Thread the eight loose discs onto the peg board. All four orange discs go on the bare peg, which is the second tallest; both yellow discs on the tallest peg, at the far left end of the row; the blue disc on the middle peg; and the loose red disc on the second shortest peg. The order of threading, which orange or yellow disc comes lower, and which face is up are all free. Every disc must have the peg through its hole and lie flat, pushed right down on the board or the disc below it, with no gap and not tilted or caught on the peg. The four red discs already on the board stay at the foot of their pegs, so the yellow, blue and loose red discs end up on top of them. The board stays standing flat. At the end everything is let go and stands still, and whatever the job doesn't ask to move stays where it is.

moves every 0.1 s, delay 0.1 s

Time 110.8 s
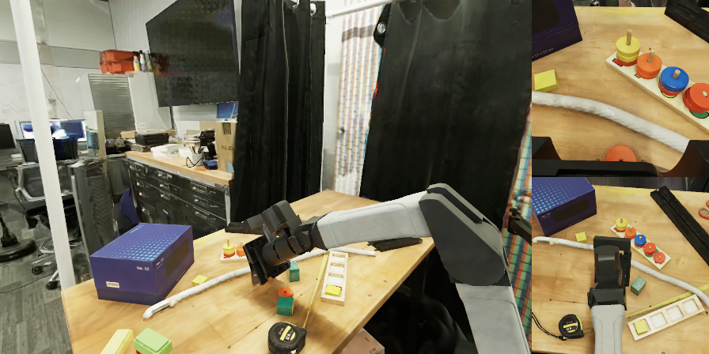C515 R492609401447562558574500568046

hold
hold
hold
R500501499500500500476
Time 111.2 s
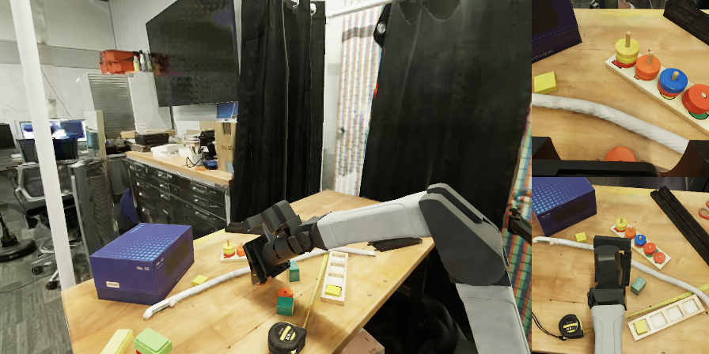C515 R492608401447561558574500567046

R500501500500500500476
R500500500500500500487
R501500500500500500491
R500500499500500500491
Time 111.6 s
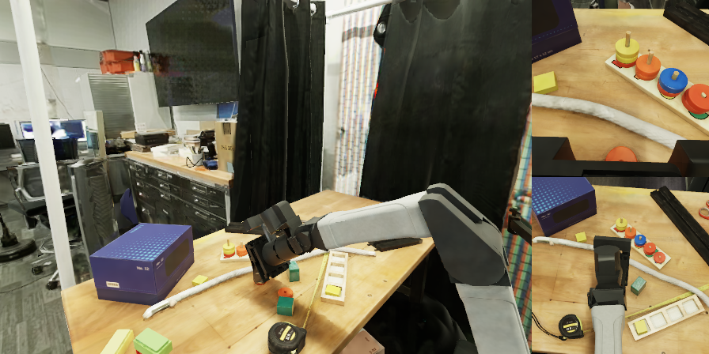C515 R492609401446561558574500567032

R500500499500500500491
R501488500
R501476500501500501490
R498459506503501502490
R493443512505503504490
R486442525507507506490
R483454533507510506490
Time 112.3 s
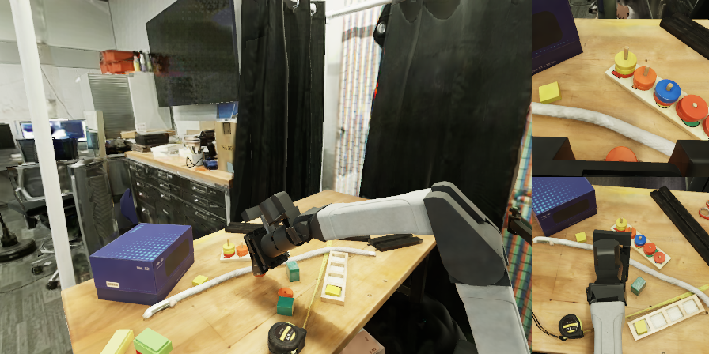C515 R489596405446557562575500566032

R485477534505511503490
R487496535502511500490
R489500534501510499490
R490494532502509501490
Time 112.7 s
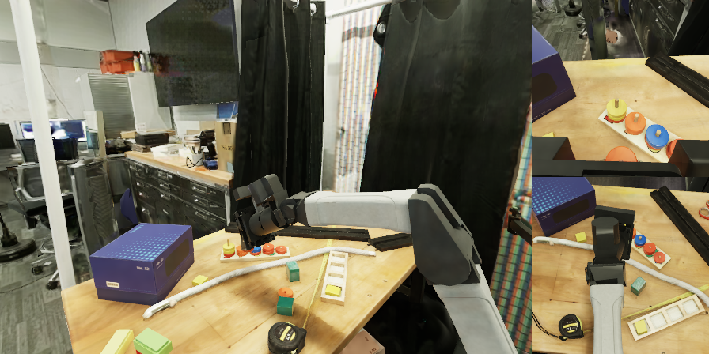C515 R482592416450551570581500558032

R492490528502506501490
R494489523502504501490
R494491519
R497496515
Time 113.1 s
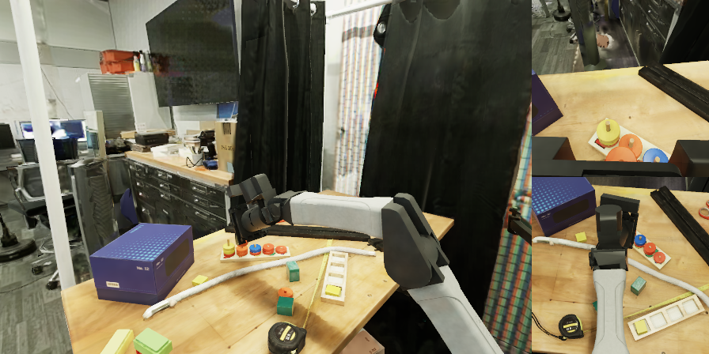C515 R478591424452548573584500555032

R498499512
R501500510
R502500508
R504499508
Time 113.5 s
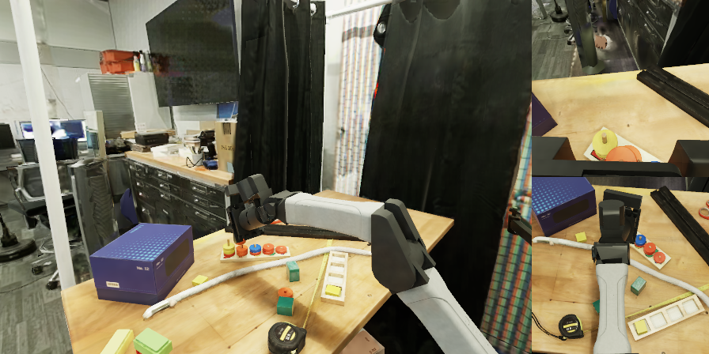C515 R477593427454549574584500554032

R503498508
R502497508
R500495506
R499493504
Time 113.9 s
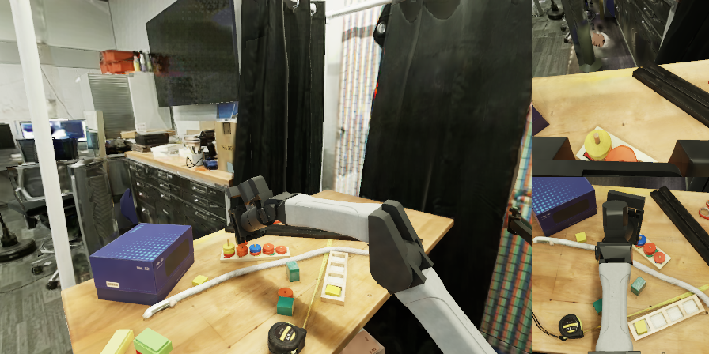C515 R478595429455550574585499552032

R499492502
R499491501
R499491501
R499492501
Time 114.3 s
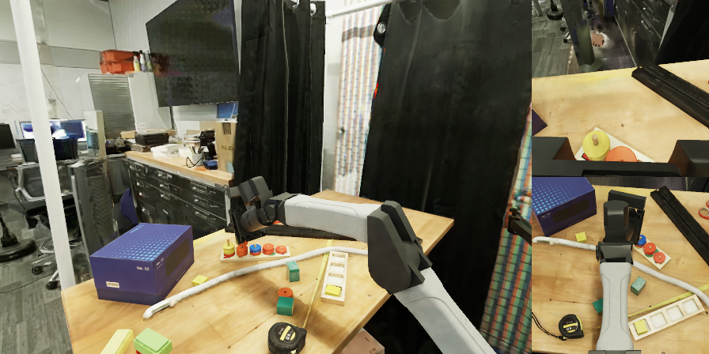C515 R478594429454550574585500553032

R500495501
hold
R501503499
R500503499
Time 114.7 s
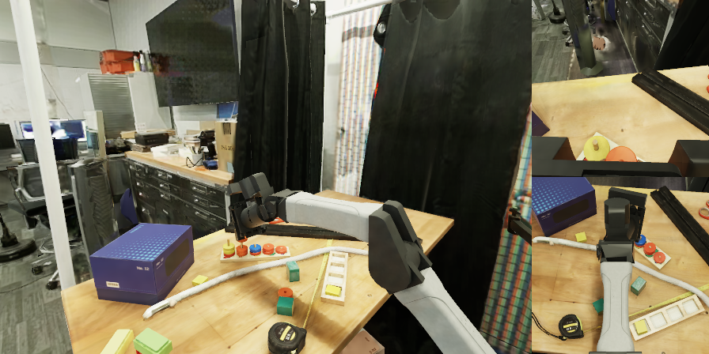C515 R478593430454549574585499553032

R500502499
hold
hold
hold
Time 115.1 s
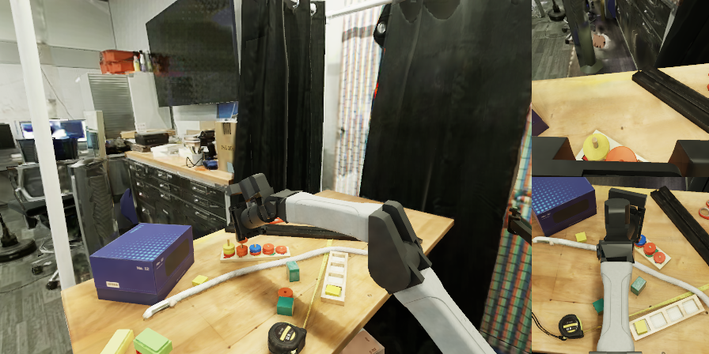C515 R478593430454549574584499554032

hold
R500500501501500499490
hold
R501500501502499498490
R500503500
R499506501500499498490
R499509501
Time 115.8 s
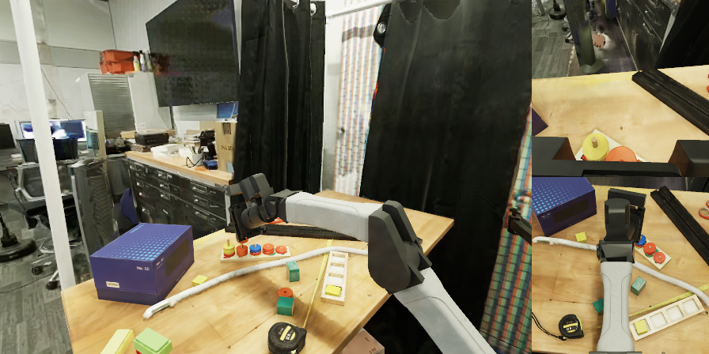C515 R478593430454549574584497554032

R498512501
R499509501
R499506500
R499506500
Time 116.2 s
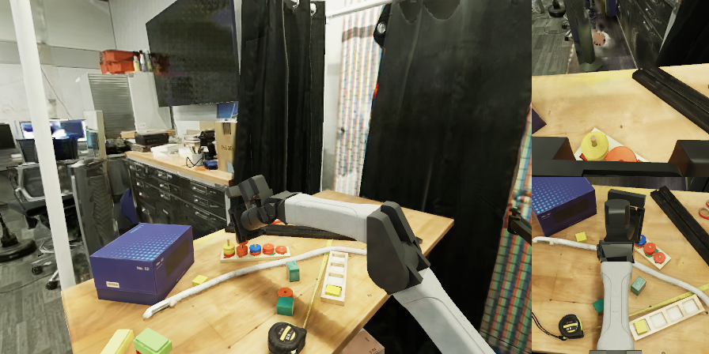C515 R478595430454550573584497554032

R499506500
R498506501
R498506501
R498505502
R498506502
